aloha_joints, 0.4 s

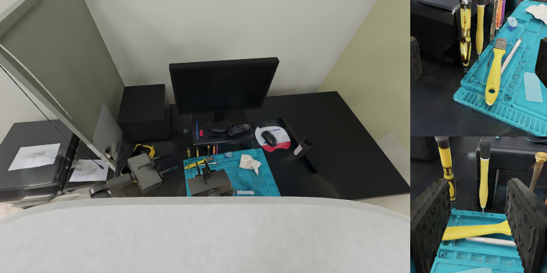R joints 104 -95 -144 -78 -46 43 62, 426 18 139, 89 26 -38, 29 -96 0, 33. L joints -83 -61 144 -94 2 -5 -14, 441 164 135, 54 -78 -32, -82 -57 1, 69. Torso joints 371. Base. Camera 63 0 909, 56 0 -83, 0 -100 0
[-1.444, -1.065, 2.512, -1.646, 0.043, -0.087, -0.239, 0.74, 1.823, -1.664, -2.512, -1.368, -0.805, 0.757, 1.076, 0.35, 0.371, 0.000, 0.000, 0.000]

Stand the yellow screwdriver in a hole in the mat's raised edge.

done
